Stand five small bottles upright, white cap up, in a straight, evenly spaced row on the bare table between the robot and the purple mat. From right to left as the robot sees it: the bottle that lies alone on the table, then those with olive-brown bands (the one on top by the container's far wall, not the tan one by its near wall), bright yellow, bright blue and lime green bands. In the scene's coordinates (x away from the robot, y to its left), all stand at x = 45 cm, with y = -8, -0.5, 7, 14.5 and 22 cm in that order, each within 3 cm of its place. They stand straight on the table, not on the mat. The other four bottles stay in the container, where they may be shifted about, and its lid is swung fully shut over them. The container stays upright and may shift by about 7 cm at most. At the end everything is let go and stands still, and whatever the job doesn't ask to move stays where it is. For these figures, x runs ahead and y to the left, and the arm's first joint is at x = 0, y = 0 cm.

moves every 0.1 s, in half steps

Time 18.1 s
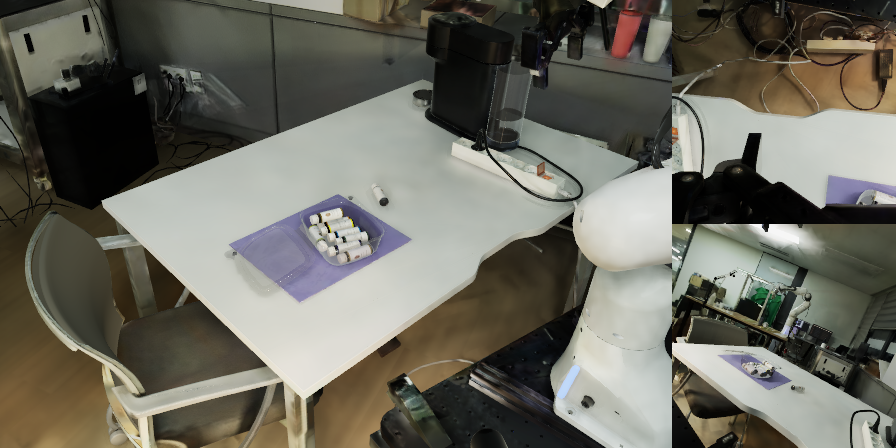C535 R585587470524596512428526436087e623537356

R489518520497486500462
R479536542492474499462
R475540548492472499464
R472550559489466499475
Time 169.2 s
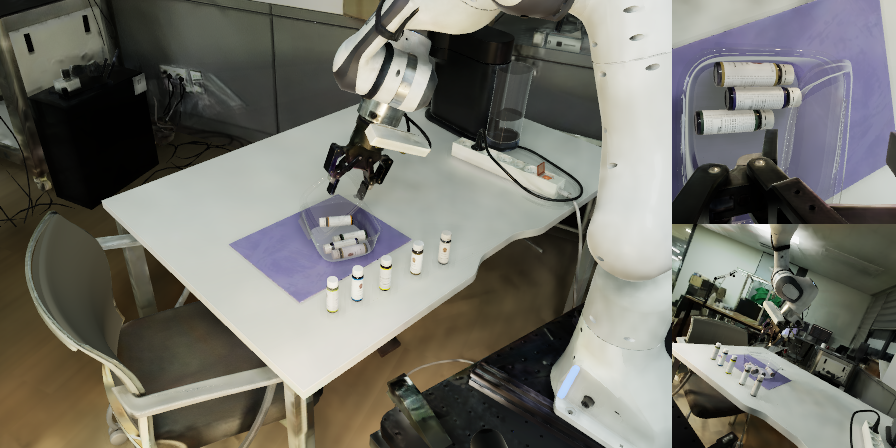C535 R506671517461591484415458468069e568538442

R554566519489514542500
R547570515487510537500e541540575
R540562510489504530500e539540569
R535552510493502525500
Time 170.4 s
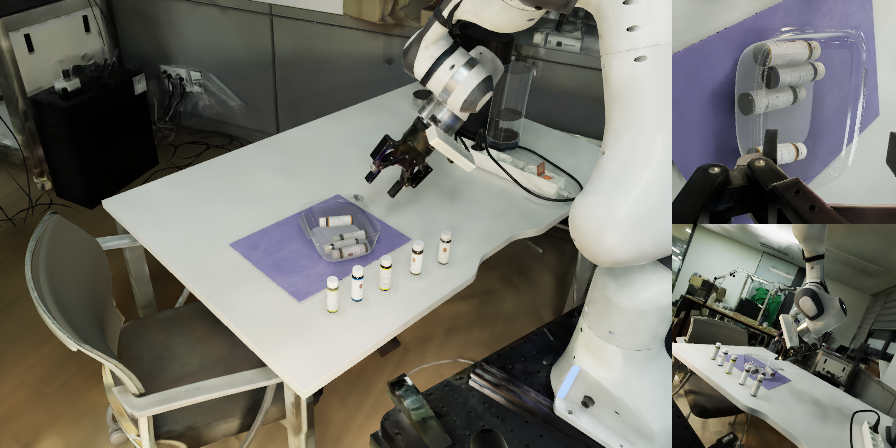C535 R524670526437576483428435475069e580540451

R524470479495500494500
R520494475493500492500
R519502476493500492500
R517500480495500494500
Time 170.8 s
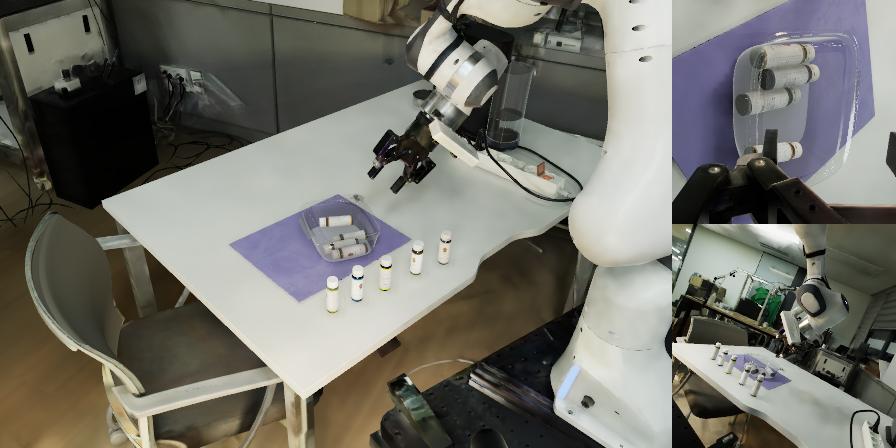C535 R525668525438576482428435475069e581538450

R514496485496500495500
R509492492
R506492498
R503494500
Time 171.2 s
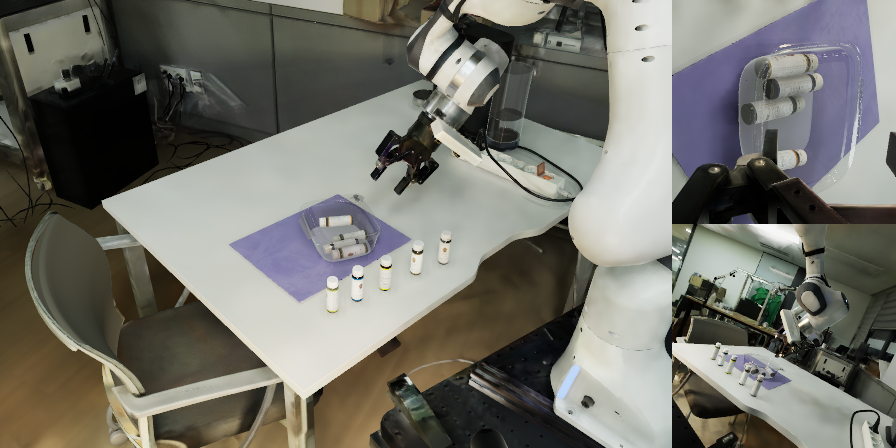C535 R526668523440577481426437476069e582537449

R500498500
hold
hold
hold
hold
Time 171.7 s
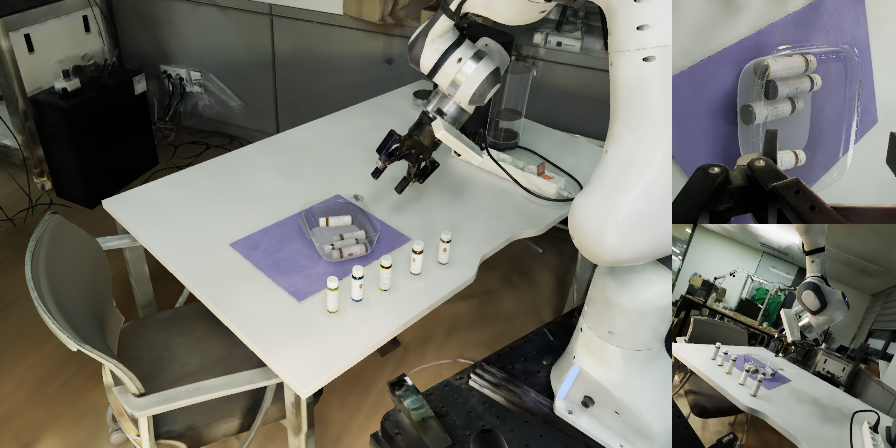C535 R527668523440577481426437476069e582537448

hold
hold
hold
hold
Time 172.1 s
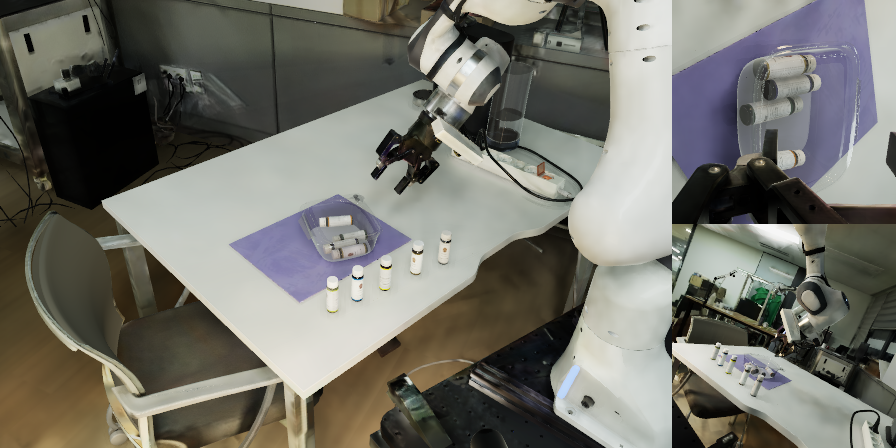C535 R526668523439577481426437476069e582537448

hold
hold
hold
hold
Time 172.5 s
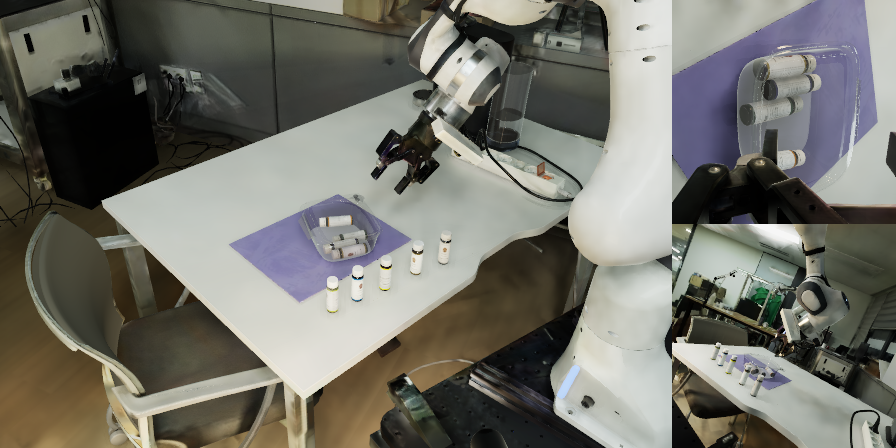C535 R526668523439577481426437476069e582537448

hold
hold
hold
hold
